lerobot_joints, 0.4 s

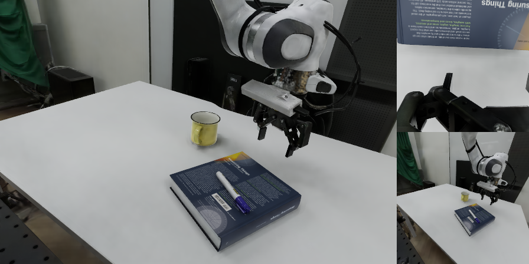R joints -4 49 -14 -93 19 140 -8, 656 -194 96, 1 3 -100, 34 94 3, 84. Camera 75 -318 429, 75 46 -48, 56 -83 7
{"j1.pos": -4.5, "j2.pos": 49.3, "j3.pos": -13.7, "j4.pos": -92.8, "j5.pos": 19.3, "j6.pos": 140.1, "j7.pos": -8.1, "grip.pos": 100}

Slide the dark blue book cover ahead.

{"j1.pos": -4.6, "j2.pos": 51.3, "j3.pos": -14.4, "j4.pos": -91.7, "j5.pos": 19.2, "j6.pos": 140.8, "j7.pos": -6.3, "grip.pos": 100}
